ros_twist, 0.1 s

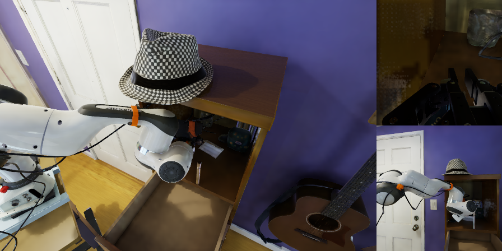R 646 -368 -336, 70 59 -40, 63 -78 -4, 18. Camera 255 -813 202, 50 59 -64, 76 -65 1

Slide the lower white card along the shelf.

twist: {linear: {x: 0.007, y: 0.022, z: -0.014}, angular: {x: -0.02, y: -0.01, z: 0.10}}
gripper: {position: 0.018}
